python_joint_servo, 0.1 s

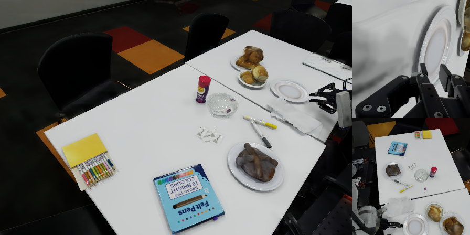R joints -52 41 -2 -118 116 135 -71, 450 -447 44, 82 -8 -56, 56 1 83, 25. Camera 237 518 618, 54 -45 -71, -58 -81 7
arm.servo_j([-0.914, 0.720, -0.042, -2.057, 2.030, 2.362, -1.240])
arm.gripper.move(0.025)

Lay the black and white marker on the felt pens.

arm.servo_j([-0.839, 0.522, -0.060, -2.165, 1.767, 2.500, -1.102])
arm.gripper.move(0.029)
